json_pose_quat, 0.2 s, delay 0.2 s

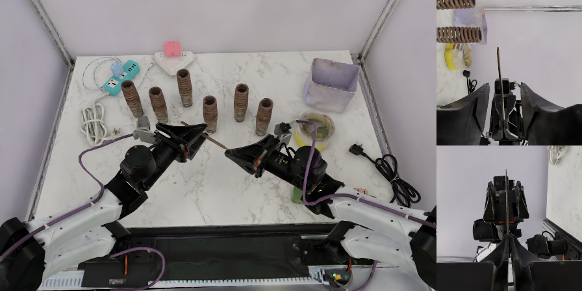R 195 -9 237, 55 84 -1, -1 -1 -100, 3. L 252 73 240, 83 -55 0, 0 -1 100, 39. Camera -184 15 936, 49 1 -87, 2 -100 -1
{"right": {"position": [0.195, -0.009, 0.237], "rotation": [0.673, -0.682, 0.205, -0.201], "gripper": 0.003}, "left": {"position": [0.252, 0.073, 0.240], "rotation": [0.621, 0.626, 0.332, 0.336], "gripper": 0.039}}

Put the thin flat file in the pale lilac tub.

{"right": {"gripper": 0.000}, "left": {"position": [0.253, 0.073, 0.237], "rotation": [0.619, 0.628, 0.333, 0.335], "gripper": 0.076}}
